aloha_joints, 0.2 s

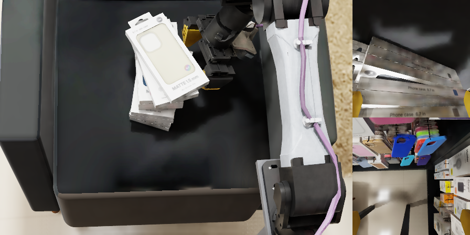R joints -13 77 98 -83 -6 -11, 274 -254 617, 47 0 -88, -1 -100 -1, 93. L joints 92 163 99 -35 -22 79, -76 605 85, -37 -16 -92, 21 -97 8, 93. Camera -271 14 1236, 11 38 -92, 99 -9 8
[1.601, 2.851, 1.726, -0.603, -0.386, 1.372, 1.00, -0.225, 1.345, 1.709, -1.456, -0.101, -0.185, 1.00]

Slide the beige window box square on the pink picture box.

[1.617, 2.723, 1.542, -0.419, -0.394, 1.540, 1.00, -0.225, 1.345, 1.709, -1.456, -0.101, -0.185, 1.00]
